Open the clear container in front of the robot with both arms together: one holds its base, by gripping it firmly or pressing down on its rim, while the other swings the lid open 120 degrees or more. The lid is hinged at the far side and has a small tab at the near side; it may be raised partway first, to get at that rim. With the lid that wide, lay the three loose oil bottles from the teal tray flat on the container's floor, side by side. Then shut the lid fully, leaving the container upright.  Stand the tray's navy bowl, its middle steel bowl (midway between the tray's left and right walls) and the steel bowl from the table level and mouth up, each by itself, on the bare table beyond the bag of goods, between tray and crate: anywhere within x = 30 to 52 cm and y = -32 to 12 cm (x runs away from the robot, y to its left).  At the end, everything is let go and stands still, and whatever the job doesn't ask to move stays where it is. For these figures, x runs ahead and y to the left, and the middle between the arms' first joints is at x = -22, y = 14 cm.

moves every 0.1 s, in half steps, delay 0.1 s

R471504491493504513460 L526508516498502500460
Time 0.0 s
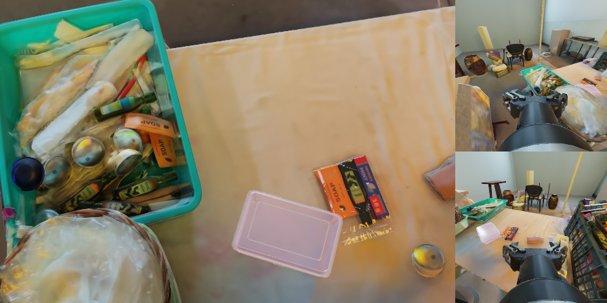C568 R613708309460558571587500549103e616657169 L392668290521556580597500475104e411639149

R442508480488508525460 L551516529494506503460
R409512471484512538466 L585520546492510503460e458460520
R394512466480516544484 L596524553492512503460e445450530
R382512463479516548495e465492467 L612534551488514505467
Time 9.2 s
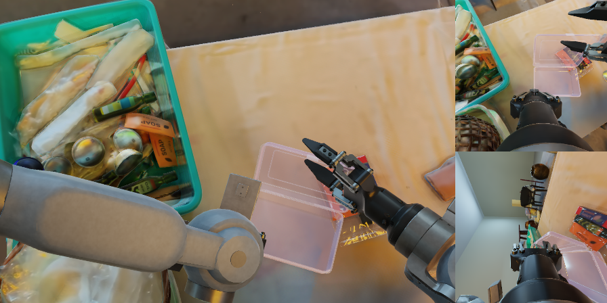C568 R529711339433524571518597484061e614684201 L505738310508595530596501472003e420620296

R513534531 Le509488505
R516510498 L500500502500500500520
R521486472e536464482 L500500502500500500520
R539472448499496490513e563434470 L500482498502500500516
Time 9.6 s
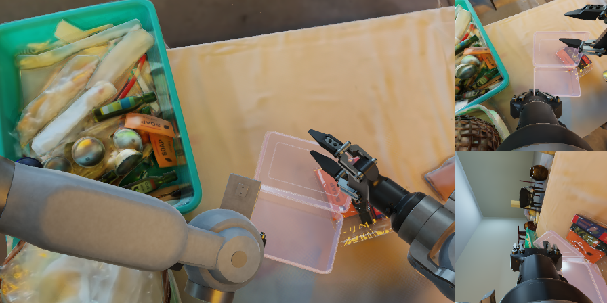C568 R533712340434524571518597483061e618681203 L505738310508595530596501472017e420618296

R552468441498492482513 L499464492502500500505
R572472435499488472510 L499438492
R586480431500484464500 L499422494
R592498431502480454500e581356482 L487418511502508498521
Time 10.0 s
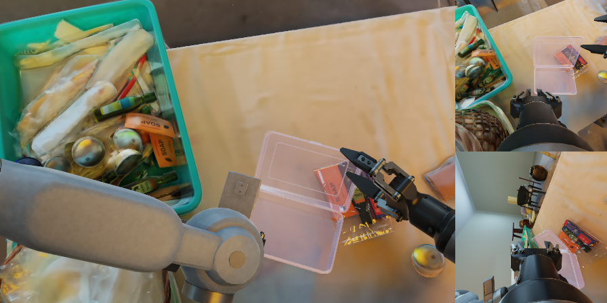C568 R547707327434537566537592485073e631662197 L504728308507595530596501472021e417613294

R590512433501476448500e569354491 L476422524502516498521
R578530434498474442500 L455442551502522498514
R570540435498474440500 L442460566502528496500
R562546436500474438500e522416500 L418482584504532498500
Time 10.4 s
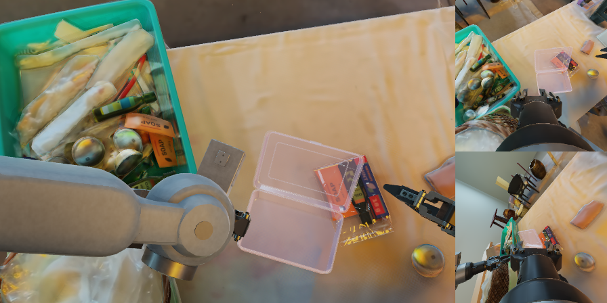C568 R565712314444562555573569496073e642639195 L496716316515595528589499455041e405603284

R556548438500472438500e523414512 L413492593504536498500
R552552433500470438500 L407500595502534500500
R554550434500472438500 L405498602504534500500e481468468
R547552441499476444500e519442534 L405498600504536498500e498458484
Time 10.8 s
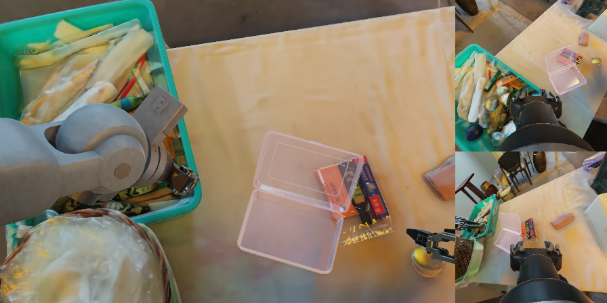C568 R579723302469583547595527514073e645626197 L479716333525594524572499430041e395600274

R539552448499478450500e526442560 L400494604504536500500
R530554457499484464500 L402494604504534500500
R517552466498488476500 L404494604506536499500
R512532481499494486500 L411502595504532500500e540494538
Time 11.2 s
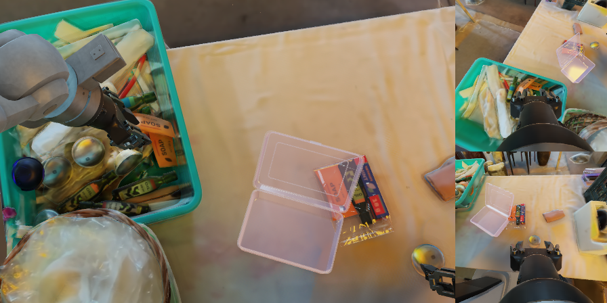C568 R585733295488588545597500526073e648619205 L461716352533593517548499412041e397596275

R507512491 L418514584504528500500e541510546
R506504497e503488512 L436522563504520502500
R504502500e503486514 L450526545502512502500
R506502497 L480516522500506500500
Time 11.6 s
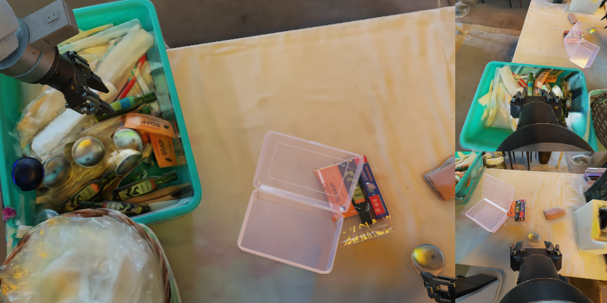C568 R585735294489589544596499526073e649618209 L449720364536592513533500406041e403598282

R506502499 L491504511
R504502500 L502496502
L504496500
L504496500
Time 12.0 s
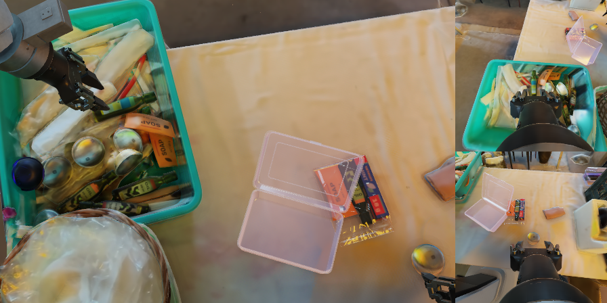C568 R586735294489589544597499526073e650617209 L448721365536593513533501406041e404600283

L504496500
L504496500
hold
hold
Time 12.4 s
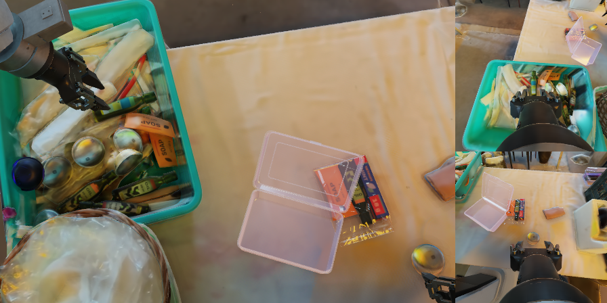C568 R586735294489589544596498526073e650617209 L448721365536592513533501406041e404600284

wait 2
L508520501
L514540501
L516550500
L515546507
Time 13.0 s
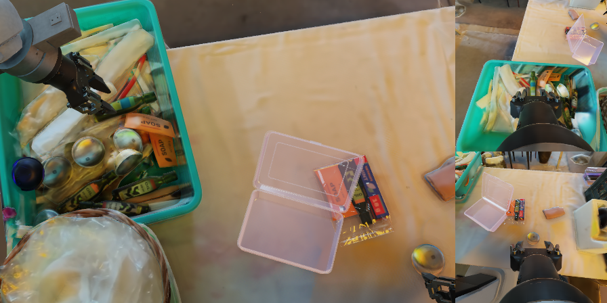C568 R586735294489589544597498526073e650617209 L451727365536592513532500405041e406603285

L511534509
L507526505
L501512506
L500506504
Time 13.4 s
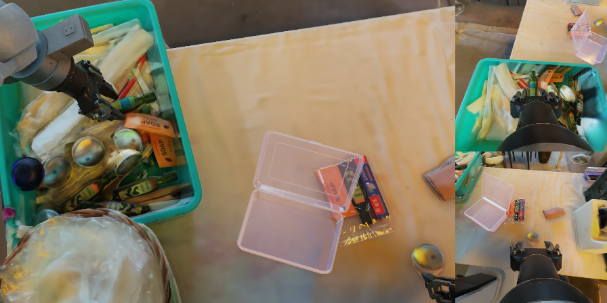C568 R586735294489589544597498526073e650617209 L453732365536592513532500405041e408606287

L498502504502500500460
L498502502500500500460
L498502500500500500471
L498502498500500500473
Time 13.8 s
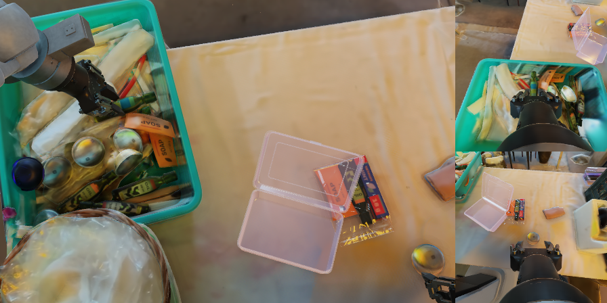C568 R586735294489589544597498526073e650617209 L453732366536592513532501405028e408606287

L498502498500500500473
L498502498500500500473
L500486498
L500468496
L509444489
L517430484500502500490
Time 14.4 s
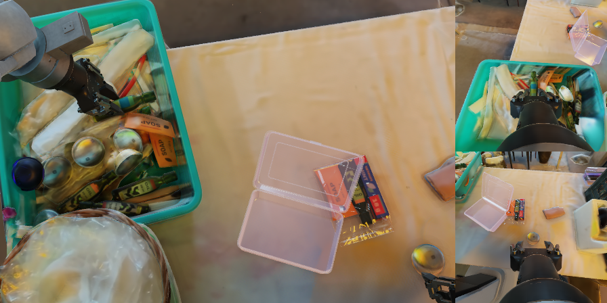C568 R586735294489589544597498526073e650617209 L453727365536592513533500406028e407603286

L539432464498508500490
L553440449498512502490
L573462427496520502490e494468482
L584478415494524503490e501478492
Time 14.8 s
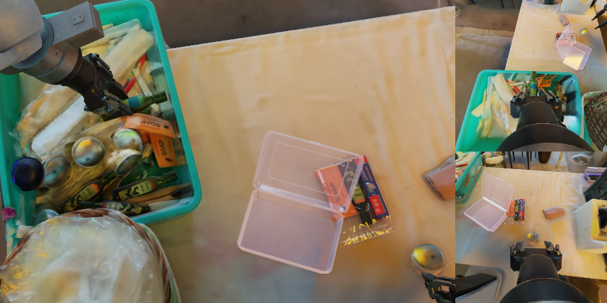C568 R586735294489589544597498526073e650617209 L462715355535593509525500403028e406594283

L596490408494528503490
L600494410494530505490
L599496406494528505490
L596496408494528505490
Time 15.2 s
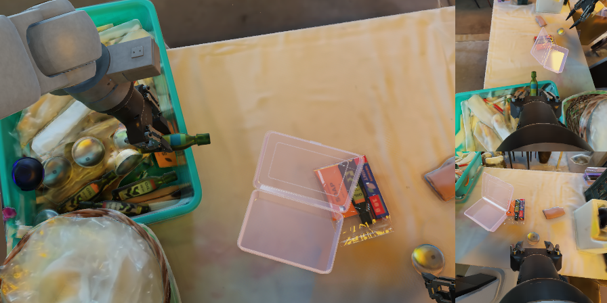C568 R586735294489589544597498526073e650617209 L482715336533594498506495400028e409590284

L595496406494530503490
L596496408494530503490
L592498411494528505490
L594500412494526505490
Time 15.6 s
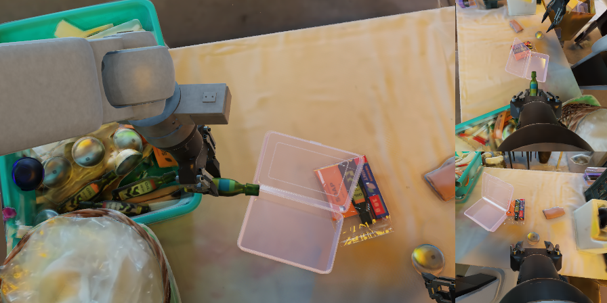C568 R586735294489589544597498526073e650617209 L501714318529595487486491401028e419588290

L583514426494522503490
L574528439494518503490
L561546464496512502490
L553554483500506500490
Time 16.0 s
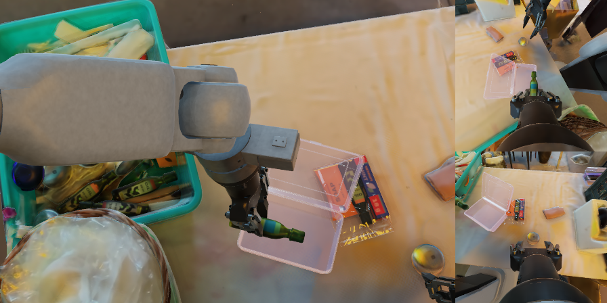C568 R586735294489589544597498526073e650617209 L517720304525595480472487405028e431592296

L536554499
L528548503
L515526507
L503508508
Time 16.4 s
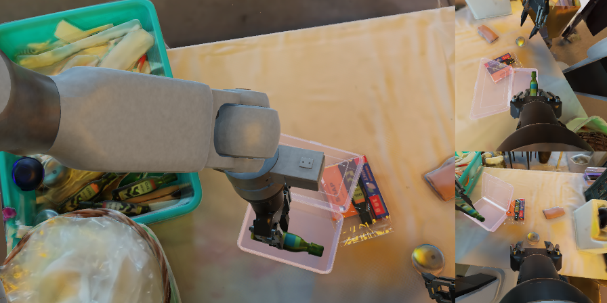C568 R586735294489589544597498526073e650617209 L522729304525595479472487405028e438598300

L501500508
L501500506
L500500504
L500500504
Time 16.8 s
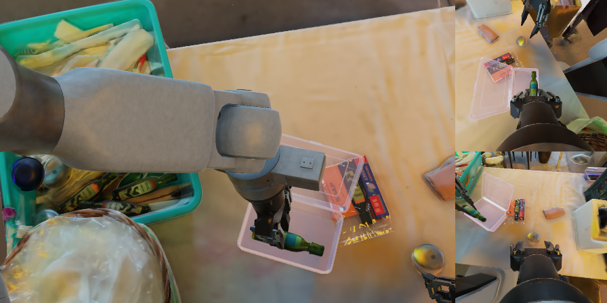C568 R586735294489589544597498526073e650617209 L522729304525595480472487405028e438599301

hold
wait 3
L500518500
L502538500
L500550496
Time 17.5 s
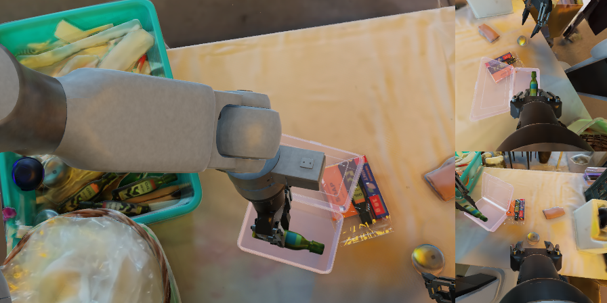C568 R586735294489589544597498526073e650617209 L522733305525595480472488405028e439601301

L500550496
L500540498
L500530498e494538505
L500514500500500500514e492528501
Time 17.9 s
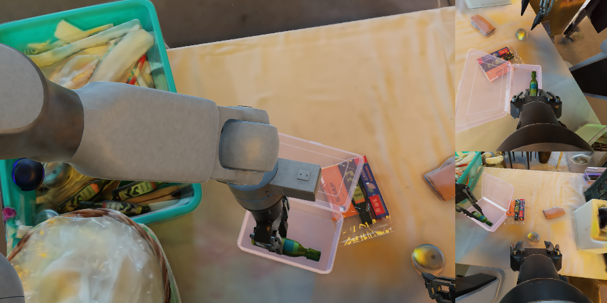C568 R586735294489589544597498526073e650617210 L523741304524595481472488405028e440607303

L500504498498498500507
hold
hold
hold
